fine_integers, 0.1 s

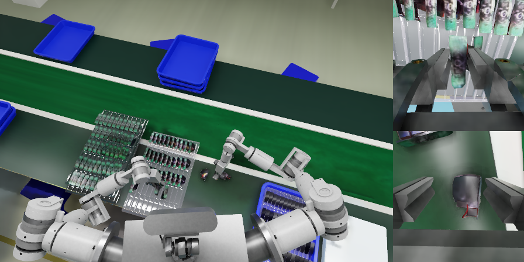R 374 -189 44, -1 5 -100, 77 -64 -4, 63. L 304 171 102, -2 -10 -99, -18 -98 10, 22. Camera -84 -30 1399, 49 -2 -87, -5 -100 0
37399,-18938,4391,-27984,-13195,-170,6282,30377,17138,10238,30267,-2737,-197,2215

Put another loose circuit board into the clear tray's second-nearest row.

38042,-20165,4103,-28085,-14028,-73,6452,30359,17134,10238,30267,-2752,-208,1640
